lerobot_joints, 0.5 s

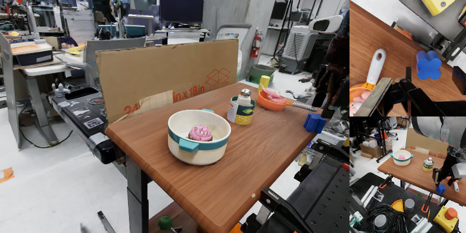R joints -19 6 -2 -152 -2 159 -59, 397 -148 61, 0 0 -100, -64 77 0, 61. Camera 268 428 264, 68 -55 -48, -60 -79 6
{"j1.pos": -19.1, "j2.pos": 6.2, "j3.pos": -1.6, "j4.pos": -152.2, "j5.pos": -1.6, "j6.pos": 158.7, "j7.pos": -58.6, "grip.pos": 69}

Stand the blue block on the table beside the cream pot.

{"j1.pos": -19.1, "j2.pos": 10.7, "j3.pos": -1.6, "j4.pos": -151.0, "j5.pos": -1.5, "j6.pos": 161.8, "j7.pos": -58.7, "grip.pos": 68}
